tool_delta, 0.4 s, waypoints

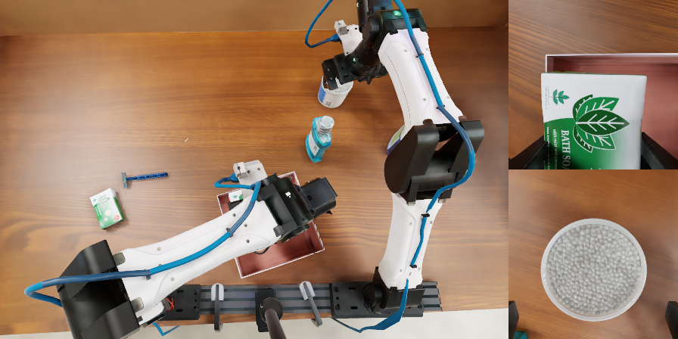R 227 671 454, -8 97 24, 95 0 30, 96. L -12 652 118, -28 93 26, 93 19 31, 51. Camera 787, 0 95 30, 100 0 0

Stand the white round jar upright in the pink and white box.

R499501539500501500500 L478504554501500500486
